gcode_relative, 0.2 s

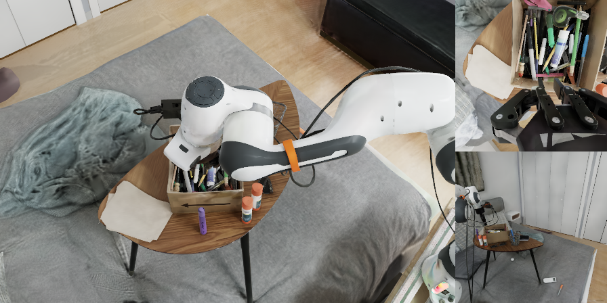R 639 342 165, 20 -7 -98, -65 -75 -8, 25. Camera 176 764 1054, 40 -46 -79, -75 -66 0

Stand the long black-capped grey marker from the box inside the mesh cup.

G91 G1 X5.4 Y6.5 Z-24.9 A-1.4 B-0.5 C1.9 S25.3
